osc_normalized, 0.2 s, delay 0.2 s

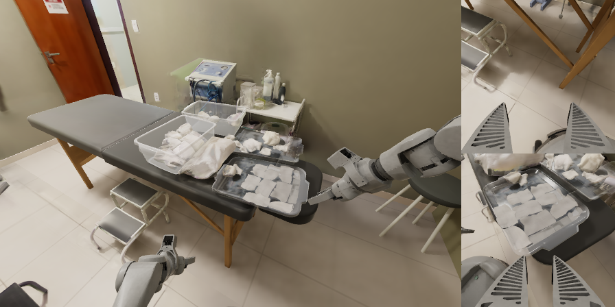R 491 -290 136, 39 26 -88, 56 -83 0, 49. L 428 233 -200, 48 1 -88, 2 -100 1, 119. Base. Camera 53 25 648, 81 -1 -59, 0 -100 2

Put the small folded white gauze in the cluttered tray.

[0.000, 0.000, 0.000, 0.000, 0.000, 0.000, 0.18, 0.000, 0.000, 0.000, 0.000, 0.000, 0.000, -0.99, 0.063, -0.007, 0.021]
